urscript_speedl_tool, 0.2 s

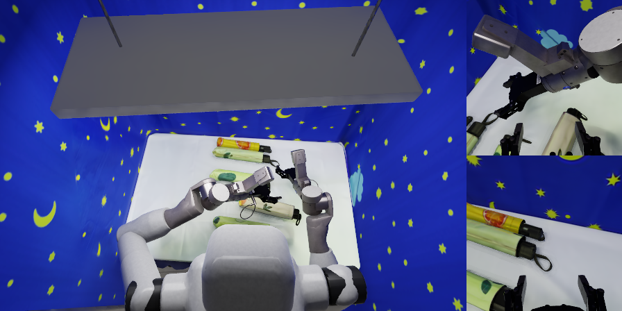R 222 1019 495, -18 59 79, 98 1 21, 70. L 147 917 356, 82 51 27, 29 5 -96, 70. Camera 1142, -1 88 47, 100 1 0

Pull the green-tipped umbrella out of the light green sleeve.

speedl(in_tool([0.000, 0.000, 0.000, 0.00, 0.00, 0.00]), a=5) # right
rq_move(0) # right
speedl(in_tool([-0.110, 0.201, 0.056, -0.60, -0.56, 0.55]), a=5) # left
rq_move(0) # left
